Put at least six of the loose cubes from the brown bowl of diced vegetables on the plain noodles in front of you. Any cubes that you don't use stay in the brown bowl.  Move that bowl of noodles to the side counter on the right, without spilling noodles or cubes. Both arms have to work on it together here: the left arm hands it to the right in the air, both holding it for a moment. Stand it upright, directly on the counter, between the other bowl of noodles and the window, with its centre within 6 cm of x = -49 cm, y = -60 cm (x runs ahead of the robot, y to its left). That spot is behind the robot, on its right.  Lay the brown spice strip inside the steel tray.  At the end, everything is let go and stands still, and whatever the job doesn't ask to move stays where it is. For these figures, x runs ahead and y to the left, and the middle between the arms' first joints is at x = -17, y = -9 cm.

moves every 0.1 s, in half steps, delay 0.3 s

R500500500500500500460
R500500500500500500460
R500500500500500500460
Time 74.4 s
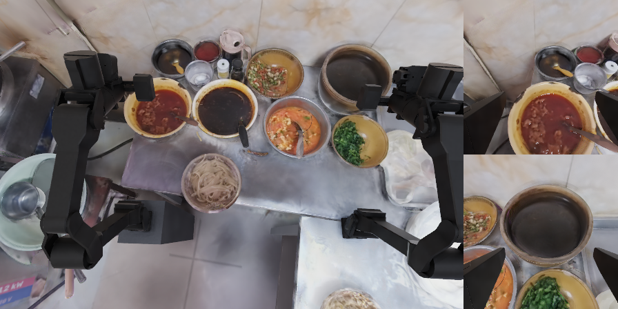C573 R605655345504566575600501495086 L433651352504562578600499495087

R500498500500500500466
R500500500500500500488
R500500500500500500494
R500500500500500500505
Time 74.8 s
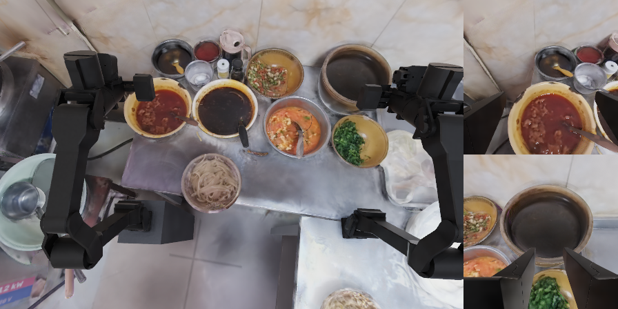C573 R605655345504566575600501495024 L433651352504562578600499495086

hold
hold
hold
hold
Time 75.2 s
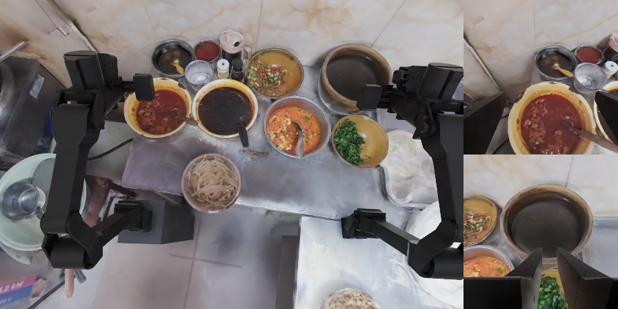C573 R605655345504566575600501495014 L433651352504562578600499495086

hold
R498498504
R489502515496500504500
R478504530493502507500
R468510545488502508500
R456518558484502509500
R445526568481504509500
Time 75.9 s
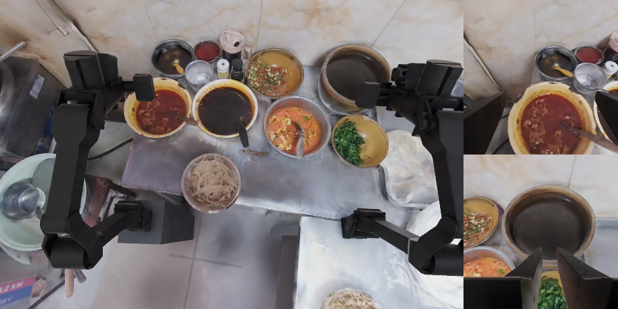C573 R604655347502567574600502495014 L433651352504562578600499495086

R431536573478504509500
R419546575477506507500
R408558571476506506500
R400568565477506504500
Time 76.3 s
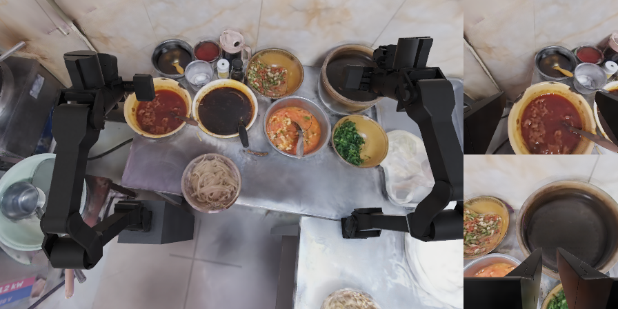C573 R594659359499575566599507492014 L433651352504562578600499495086

R395578556477506502500
R394582546480506499500
R397584535482506498500
R405582523485506498500
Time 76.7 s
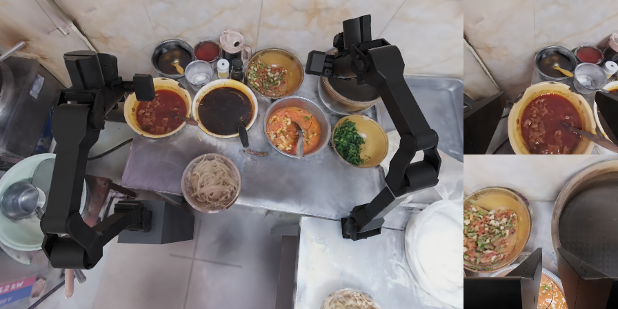C573 R575672373499585552599509487014 L433651352504562578600499495086

R417578512488504495500
R434566508490504495500
R450548501493504495500
R473528500
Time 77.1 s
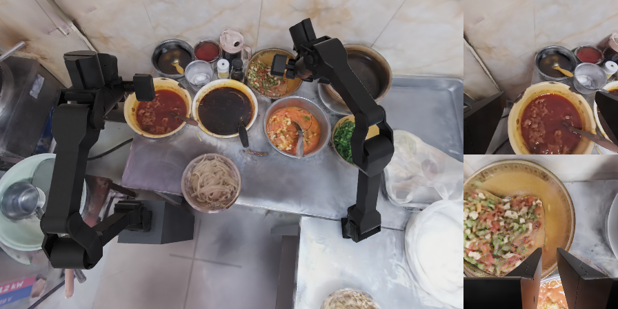C573 R555689378503591541598505483014 L433651352504562578600499495086

R490510501
hold
hold
hold
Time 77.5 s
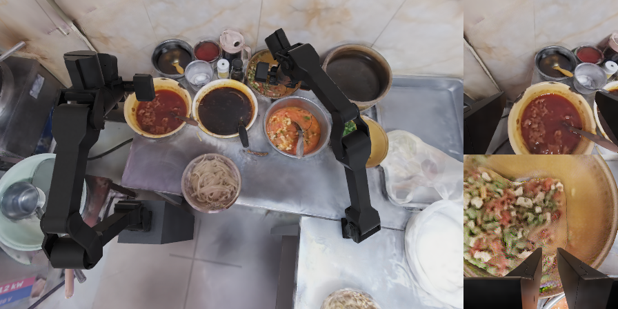C573 R546698379506593537598501480014 L433651352504562578600499495086

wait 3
R498536513497500500500
R495608534492502500500
R498632537490504498500
R500578518494502500500
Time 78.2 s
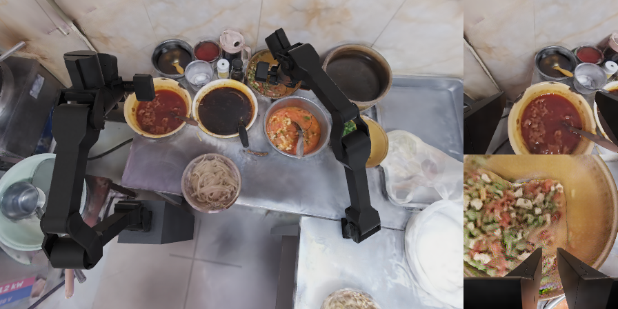C573 R546699379507592538598501480014 L433651352504562578600499495086

R498516504
hold
hold
hold
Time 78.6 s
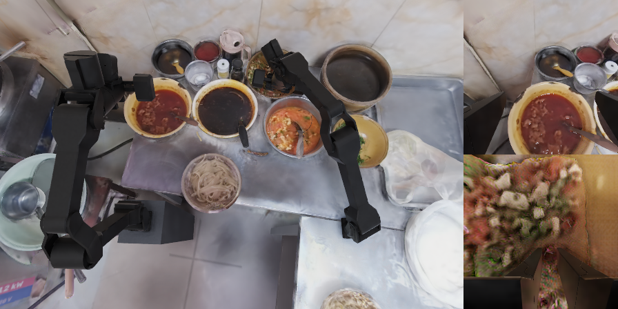C573 R546717384508594533598500479014 L433651352504562578600499495086

hold
R501502499500500500495
R500500500500500500495
R499500499500500500495
R499500499500500500495
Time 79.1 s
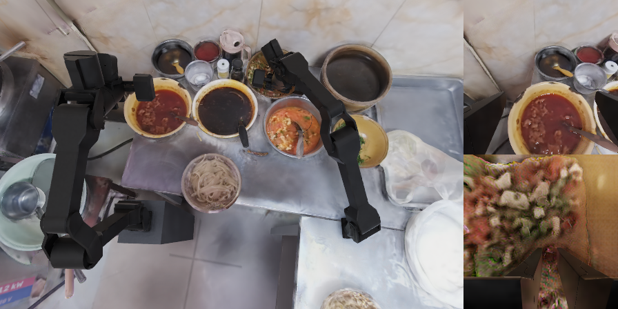C573 R546716384508594533598500479013 L433651352504562578600499495086

R500500500500500500495
R500500500500500500495
R500502500500500500495
R500500500500500500495
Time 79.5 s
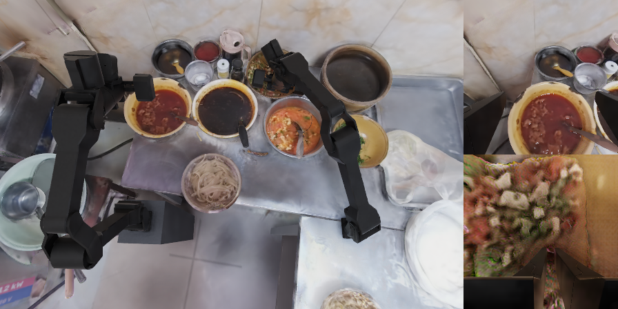C573 R546717384508594533598500479006 L433651352504562578600499495086

R503500500500500500509
hold
R502462490
R502394466506498500500
R505374461508498500500
R501422477507498502500
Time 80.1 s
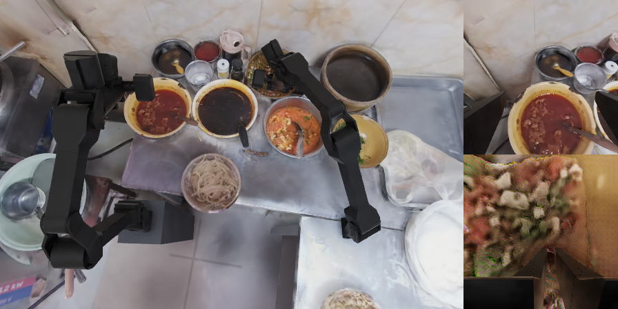C573 R546716384508594533598500479006 L433651352504562578600499496086

R503482495
R503504500
hold
hold
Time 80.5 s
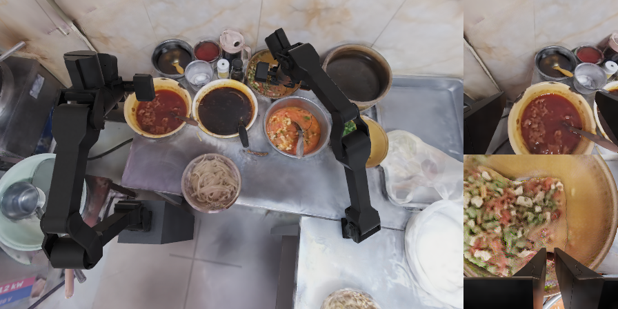C573 R546698378507593537598501480006 L433651352504562578600499496086

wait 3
R485500492500494500500
R442500466497476500500
R387500424495450497500
R342500381493428495500
R323500341493414495500
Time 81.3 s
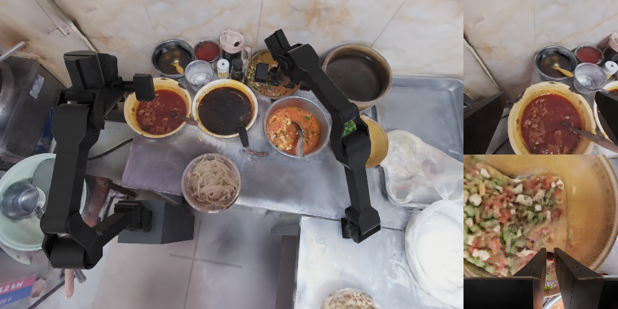C573 R545699377506593537599501483006 L433651352504562578600499496086

R325502307495404494500
R341502283495398494500
R368502272495400494500
R399502279496408496500
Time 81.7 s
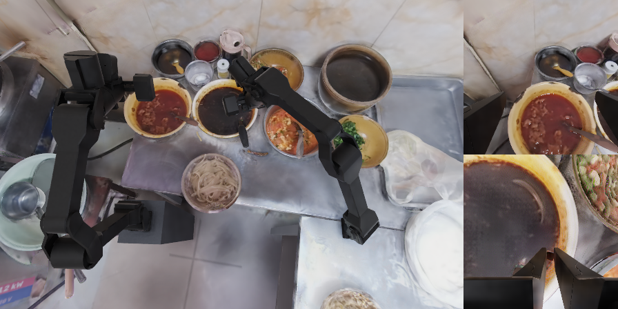C573 R514699351490595531594499534006 L433651352504562578600499496086

R433502305497420497500
R460502348499438499500
R484504407499462499500
R495500464500486500500
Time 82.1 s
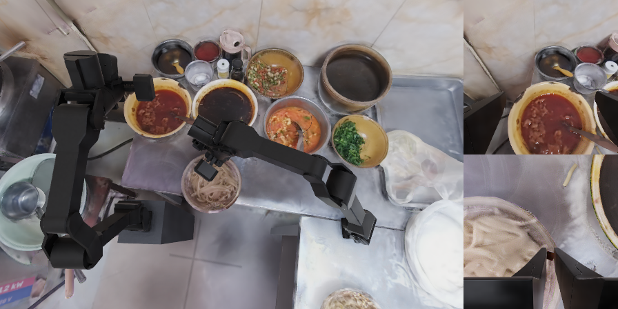C573 R489699307477596515552499585006 L433651352504562578600499496086

hold
hold
hold
hold
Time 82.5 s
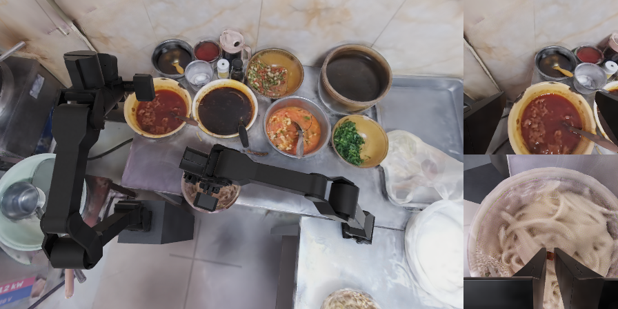C573 R485699291474596508531500595006 L433651352504562578600499496086

hold
hold
R501496501500500500514
R501492501500500500509
R500494500
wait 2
